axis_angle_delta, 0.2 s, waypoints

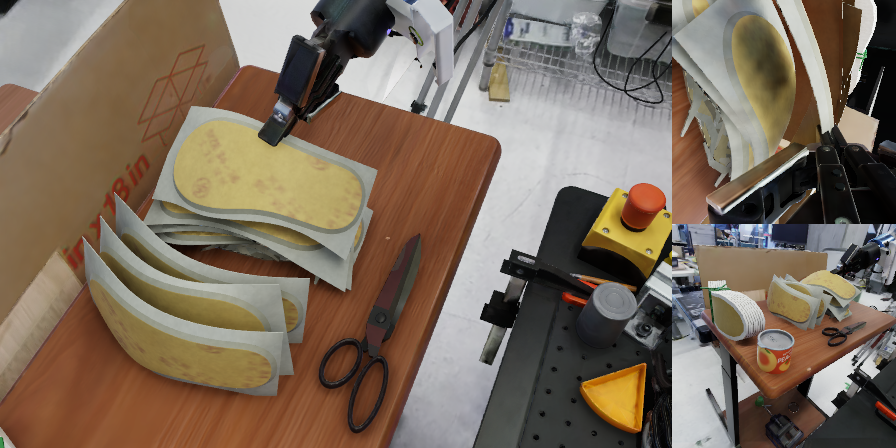R 618 -86 124, 24 87 -44, -4 46 89, 5. Camera 363 353 670, 23 -54 -81, -92 -40 0

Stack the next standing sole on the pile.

position: 0.4 -0.1 -1.8; rotation: 0.59 0.73 0.35 1.5; gripper: 0.0
